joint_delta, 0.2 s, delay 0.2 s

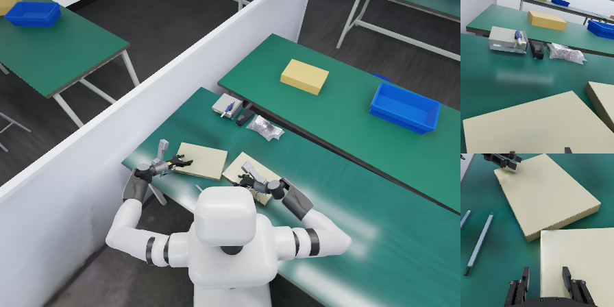R joints 6 46 -35 -111 39 32 11, 410 -56 69, 49 65 -59, 75 -66 -10, 46. L joints -27 47 38 -69 -48 16 -41, 554 222 74, 55 -69 -47, -68 -70 24, 69. Camera -154 14 1256, 53 -3 -85, -5 -100 0

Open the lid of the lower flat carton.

R398526545458487432462499 L502487514506513462466501
